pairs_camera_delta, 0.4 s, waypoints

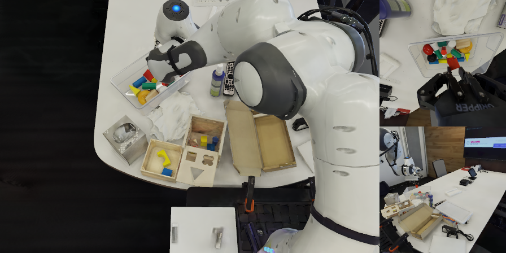R -109 -244 1014, -21 16 96, -80 53 -26, 28. Camera 1008, 1 -45 -89

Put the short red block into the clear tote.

position x=-12 y=-25 z=+11 rotation rx=+3.1 ry=-2.4 rz=-3.9 grip=-28
